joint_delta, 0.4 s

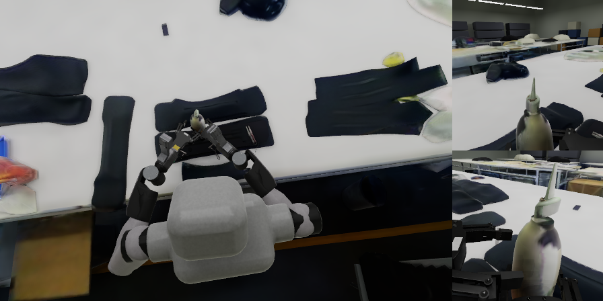R joints -7 12 -29 -103 5 11 7, 454 46 140, 78 60 -18, 61 -79 0, 58. L joints 15 31 16 -117 -21 10 -15, 430 73 184, 76 -63 -18, -64 -77 0, 69. Camera 29 -23 1182, 27 -3 -96, -14 -99 -1

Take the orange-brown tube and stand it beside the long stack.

R500500500500500500499460 L433463541547517517508460
